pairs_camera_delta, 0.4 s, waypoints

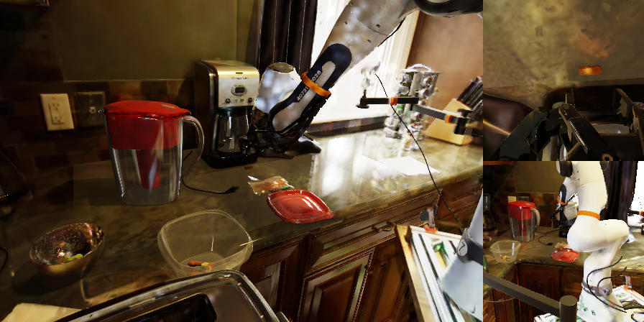R 35 -23 980, -21 67 71, -92 12 -38, 48. Camera 409, 4 -92 -38

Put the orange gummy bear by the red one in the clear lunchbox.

position x=-5 y=+40 z=+18 rotation rx=+0.0 ry=+1.0 rz=+0.5 grip=-1
